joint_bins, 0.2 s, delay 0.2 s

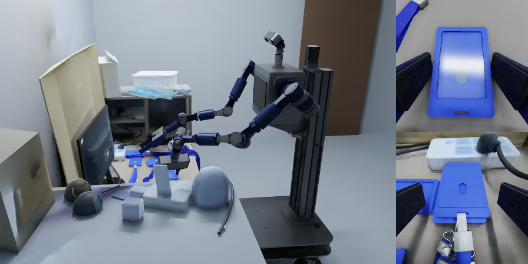R joints -61 105 102 -54 -16 25 -3, 742 -210 48, 83 1 -55, 1 -100 0, 86. L joints -135 -93 132 -42 -60 59 62, 581 87 19, 12 -61 -78, -98 -18 -1, 67. Camera 614 1772 869, -10 -93 -34, -99 11 0

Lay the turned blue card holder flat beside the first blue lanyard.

130 128 130 134 124 123 130 255 128 128 128 127 128 128 128 237
